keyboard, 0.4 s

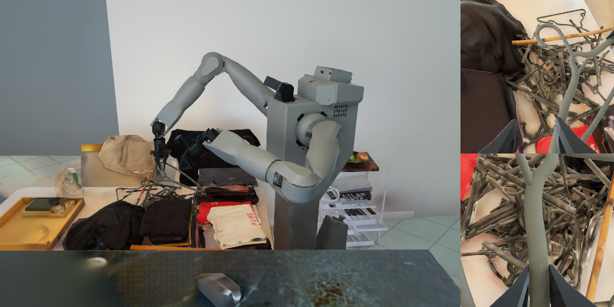R -342 778 1908, 13 83 -54, -96 -2 -27, 18. L -205 652 1636, -64 70 32, 29 -17 94, 34. Base. Head -6 64. Camera 963, 0 34 94, 100 0 0

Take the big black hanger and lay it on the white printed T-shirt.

R> d32 r23 w27 e10 l1 x18 L> a29 w51 i1 q2 l3 x1
